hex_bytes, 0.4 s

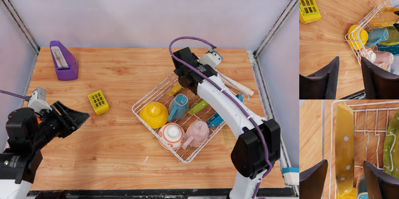R 175 715 487, 35 67 66, 69 29 -66, 62. L -207 652 280, 37 46 81, 71 -70 7, 36. Camera 891, 2 88 47, 100 -2 0

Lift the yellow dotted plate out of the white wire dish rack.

7E17F584F8118007FCC1F7FF80984B78574F6DD9C7
